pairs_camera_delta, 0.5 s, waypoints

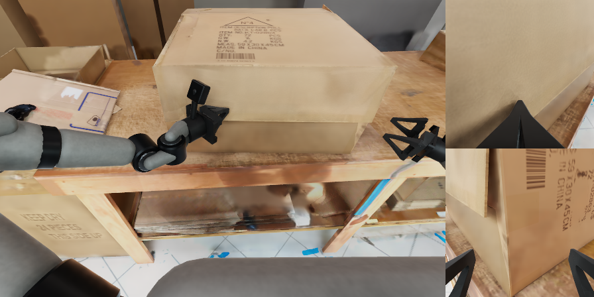R 479 -56 622, -77 -51 39, 64 -55 54, 89. L 8 -97 583, 72 -44 54, 69 51 -51, 0. Base. Camera 537, -1 -70 -71

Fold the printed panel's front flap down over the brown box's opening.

R: position x=+2 y=-2 z=-1 rotation rx=+0.3 ry=+0.1 rz=+0.2 grip=+1 | L: position x=+0 y=-8 z=+14 rotation rx=+1.0 ry=+0.1 rz=-1.2 | base forward=+0 left=+0 turn_left=+0.0
